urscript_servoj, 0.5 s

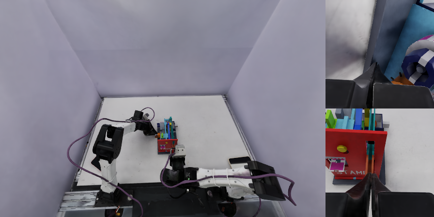R joints 80 86 48 -18 74 52, 202 -38 158, 98 0 -22, 0 -100 3, 3. L joints -16 121 72 -13 39 -42, 382 72 30, 18 -70 -69, 19 -66 72, 0. Camera -55 41 878, 62 -2 -79, -4 -100 0
servoj([1.3992, 1.4961, 0.8348, -0.3080, 1.2926, 0.9091]) # right
rq_move(246) # right
servoj([-0.2773, 2.1144, 1.2619, -0.2300, 0.6799, -0.7302]) # left
rq_move(255) # left

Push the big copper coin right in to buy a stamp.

servoj([1.4562, 1.4993, 0.8944, -0.4927, 1.3264, 1.0730]) # right
rq_move(248) # right
servoj([-0.2278, 2.0116, 1.2383, -0.3105, 0.7155, -0.6743]) # left
